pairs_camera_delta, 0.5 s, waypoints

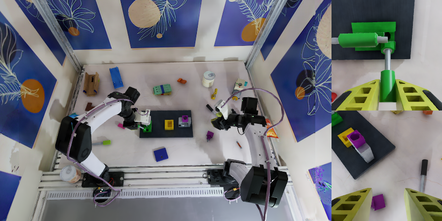R 247 38 905, -53 -6 85, 67 -64 37, 37. L -159 78 966, 17 50 85, 0 86 -51, 16. Camera 949, -2 -51 -86

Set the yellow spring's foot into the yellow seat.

R: position x=+0 y=+0 z=+0 rotation rx=-0.1 ry=+0.2 rz=-0.3 grip=+1 | L: position x=+2 y=+2 z=+3 rotation rx=+0.5 ry=+0.1 rz=-0.5 grip=-16
